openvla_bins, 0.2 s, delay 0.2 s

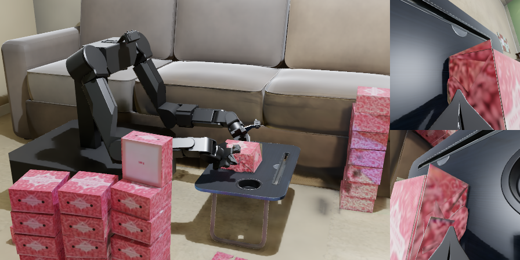R 160 134 1790, 72 39 58, -8 87 -49, 0. L 230 86 1936, 36 77 -52, -35 -41 -84, 0. Camera 1029, 0 -94 -34

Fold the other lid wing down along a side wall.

129 127 130 128 128 128 0 128 128 128 128 128 128 0
